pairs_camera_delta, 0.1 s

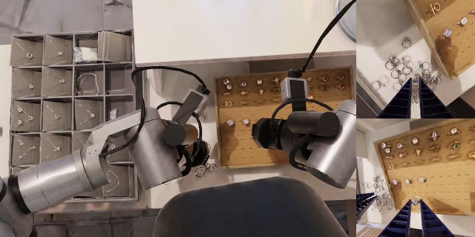R 175 30 1031, -25 -9 96, 96 7 26, 18. L 25 54 1079, 28 -1 96, 86 46 -24, 14. Camera 1113, 0 -22 -97

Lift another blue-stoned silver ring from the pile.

R: position x=+21 y=-6 z=+4 rotation rx=+0.3 ry=+7.2 rz=-4.0 grip=-6 | L: position x=-2 y=-3 z=+9 rotation rx=-1.7 ry=-2.8 rz=+4.2 grip=-1
